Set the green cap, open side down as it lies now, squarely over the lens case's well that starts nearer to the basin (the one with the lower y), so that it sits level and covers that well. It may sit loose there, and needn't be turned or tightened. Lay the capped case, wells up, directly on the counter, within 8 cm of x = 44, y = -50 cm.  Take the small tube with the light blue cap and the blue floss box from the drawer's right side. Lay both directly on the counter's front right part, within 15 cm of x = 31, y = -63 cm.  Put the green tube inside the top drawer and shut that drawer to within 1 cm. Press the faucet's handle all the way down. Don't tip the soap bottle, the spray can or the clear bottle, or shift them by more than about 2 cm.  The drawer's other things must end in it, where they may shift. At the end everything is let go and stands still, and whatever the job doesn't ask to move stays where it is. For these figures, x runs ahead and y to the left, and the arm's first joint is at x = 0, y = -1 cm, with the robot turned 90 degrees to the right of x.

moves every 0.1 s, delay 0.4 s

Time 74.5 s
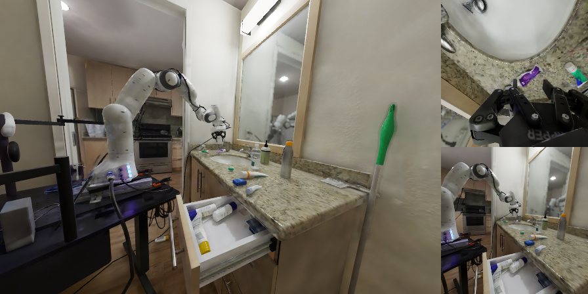C507 R498526557515591538401516501054e411428454

R468512522490466503500
R472516522491469502500
R481525520494476502500
R488533518496482502500
R497534514498489501500
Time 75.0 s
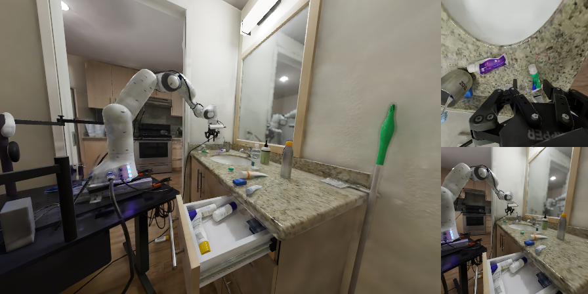C507 R477528563494597522413506450054e411429456

R503533510499494501500
R507521508
R509510507
R510503506
R510500506
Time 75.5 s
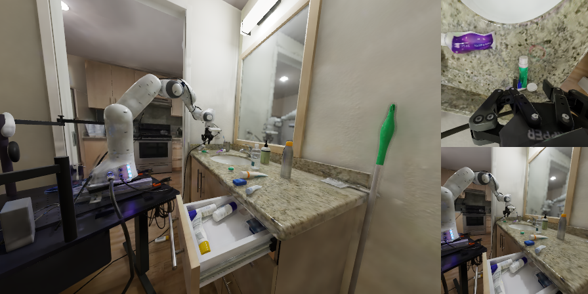C507 R466537568488599511429499430054e413436463

R509500505
R509501505
R508502504
R506502502
R504502501
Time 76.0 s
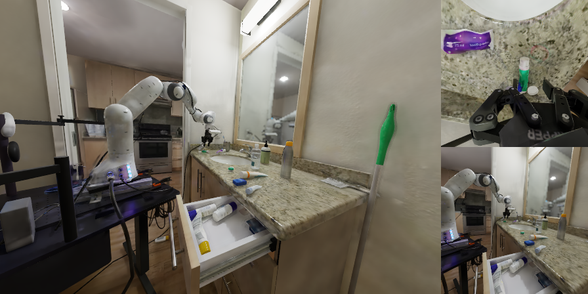C507 R466541569487599511430498429054e414439465

R502501500
hold
hold
hold
hold
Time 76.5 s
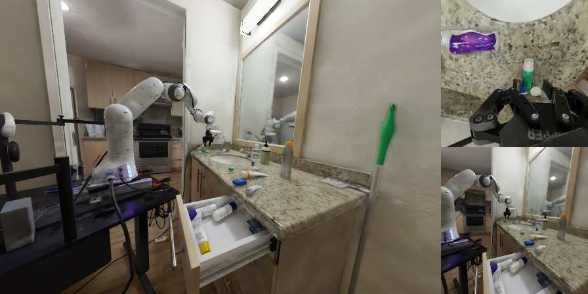C507 R468541569487599512430499428054e415440465

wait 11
R496509499500502500500
R494519499500504500500
R495518500500504500500
R496522502501504500500
R497522504502504499500
R499520505502504499500
R499520506502503499500
R499519507501503499500
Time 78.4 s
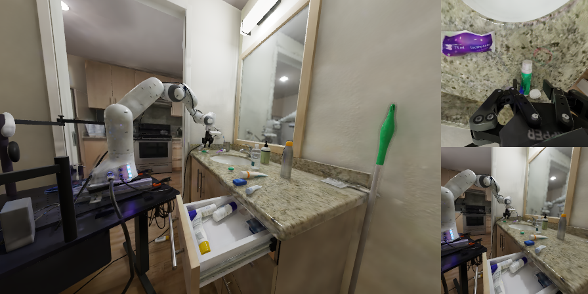C507 R467544569487599510430498429054e415440466

R499518507501503499500
R500515507501503499500
R501514507502502499500
R501514507
R501515507
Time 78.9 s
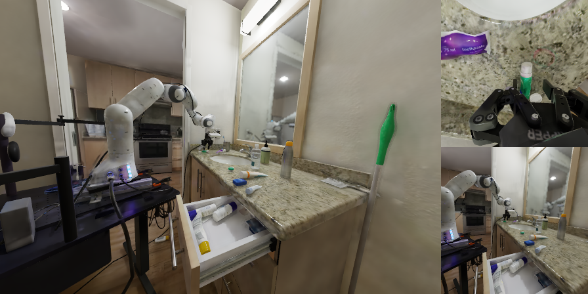C507 R466549568487599511429498430054e415441466

R501516507
R501515506
R501512506
R502509506
R502507505
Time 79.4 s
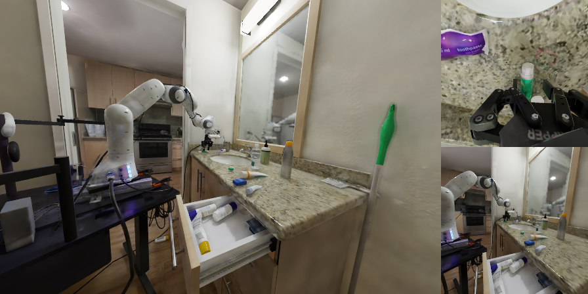C507 R466552569487599511429498430054e416443467

R502506505
R501506504
R501505503
R500503501
hold
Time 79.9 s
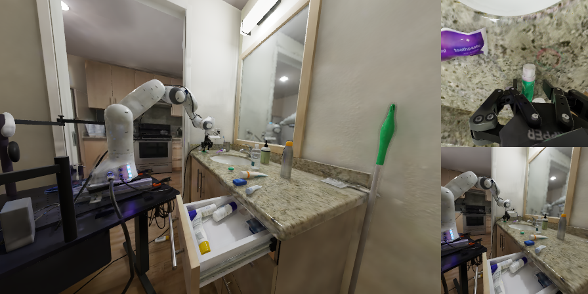C507 R466554570487598512428499430054e416444468

hold
hold
hold
hold
hold
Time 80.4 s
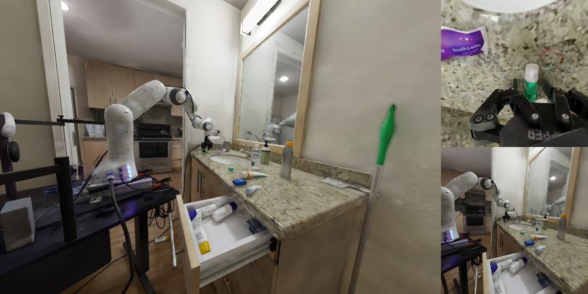C507 R466556571488598513427500431054e416445468

hold
R500499500500500500460
R500499500500500500460
R500499500500500500460
R500499500500500500460
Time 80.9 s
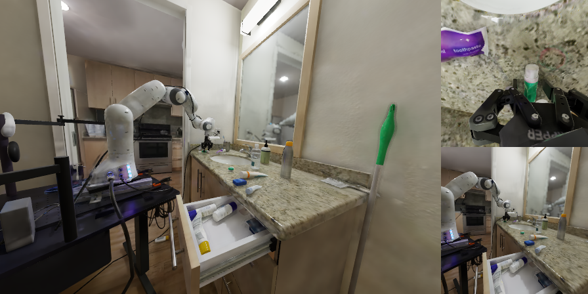C507 R466556571488598513428500431054e416445468

R500499500500500500468
R500499500500500500476
R500499500500500500477
R500499500500500500477
hold
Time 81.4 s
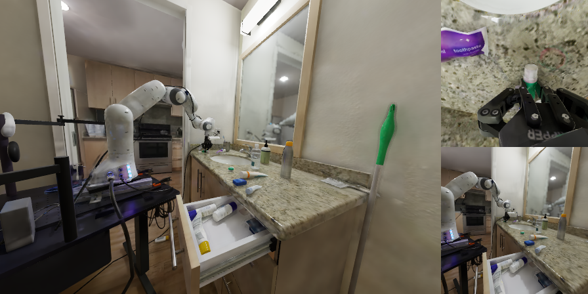C507 R466556571488599513428500431023e416444468

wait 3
R501490498
R502482496
R509473483
R515468469
R516468445498505502490
R514469427498508503490
R507472411499512504490
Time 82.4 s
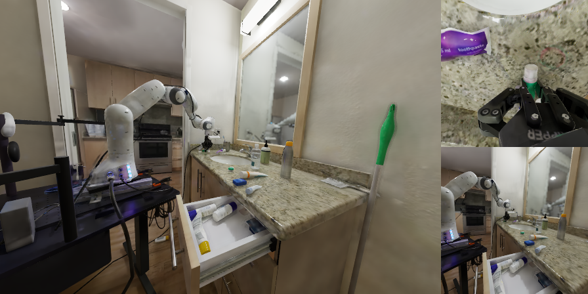C507 R467554571489599513427502431023e416443467

R501475402500516504490
R498479398501519503490
R496482397501521501490
R496487397501524500490
R497490397501527500490
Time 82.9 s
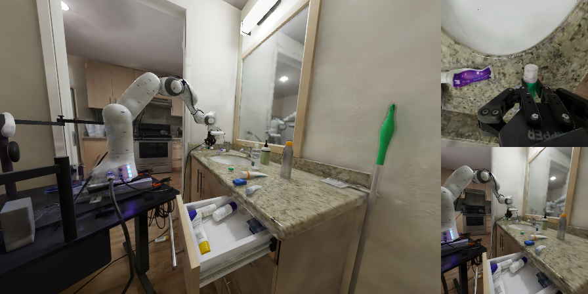C507 R477542549491599513419500442023e413431455

R498493399501529500490
R500495400501531500490
R501495403502532499490
R502496405502532499490
R502495406502532499490
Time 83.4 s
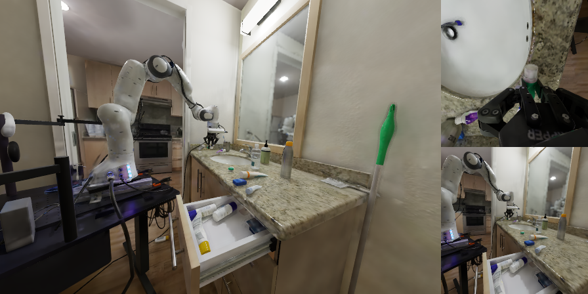C507 R480538515494599515406499466023e403417440

R503495407502532499490
R504495408502532499490
R506495410502532499490
R507495411502532499490
R508496412502532499490
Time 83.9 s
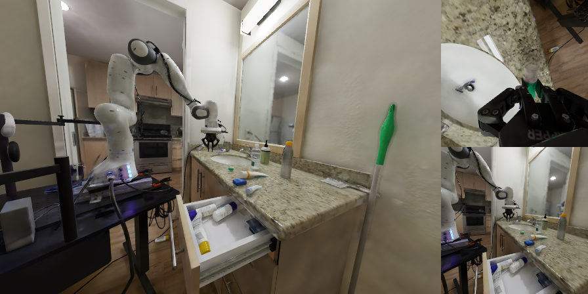C507 R484538477500599516400499506023e392409429

R510497412502530499490
R512498412502529499490
R514499411502527499490
R516501411502525499490
R519503412501523499490
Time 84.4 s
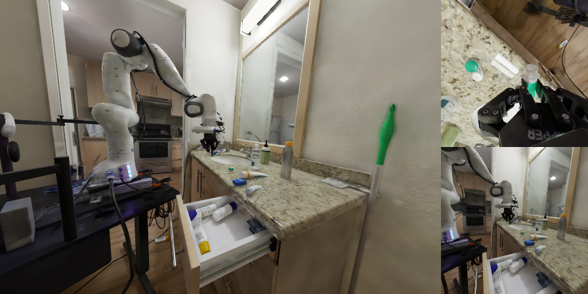C507 R487538440507599514411500545023e386407421

R524505412501521499490
R530508412501519499490
R533511411501517500490
R535514409501514500490
R536516408502511501490
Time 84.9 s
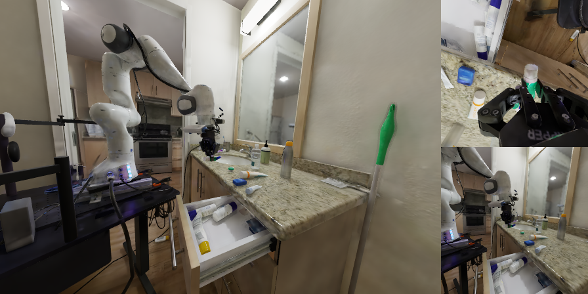C507 R490537405512599511431500572023e386407416

R535520410502509501490
R534523413502507501490
R532533425502505501490
R530541436503504501490
R525555455503502501490
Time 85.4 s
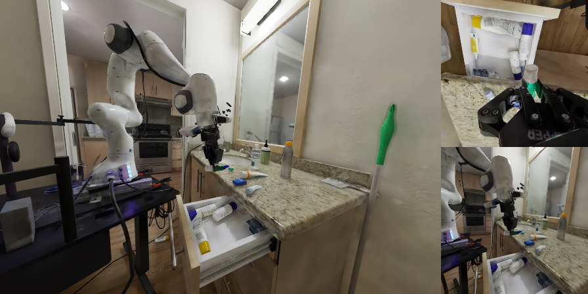C507 R497539370516598507450502586023e398412409

R522564469503500501490
R518571484
R518574492
R517570496501498498490
R516564497501498498490
